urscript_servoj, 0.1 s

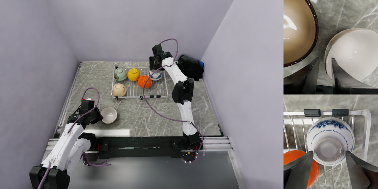R joints 20 141 140 -56 10 15, 548 -129 119, 57 1 -82, 2 -100 0, 64. L joints -8 42 26 -46 -3 -35, 165 270 60, 48 -2 -88, 40 -88 24, 24. Camera -123 9 855, 51 -2 -86, -2 -100 2
servoj([0.3462, 2.4634, 2.4370, -0.9755, 0.1808, 0.2656]) # right
rq_move(65) # right
servoj([-0.1366, 0.7331, 0.4598, -0.7990, -0.0489, -0.6023]) # left
rq_move(182) # left

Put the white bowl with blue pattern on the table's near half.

servoj([0.3466, 2.4295, 2.3676, -0.9049, 0.1849, 0.2629]) # right
rq_move(66) # right
servoj([-0.1326, 0.7372, 0.4642, -0.8064, -0.0507, -0.5949]) # left
rq_move(185) # left
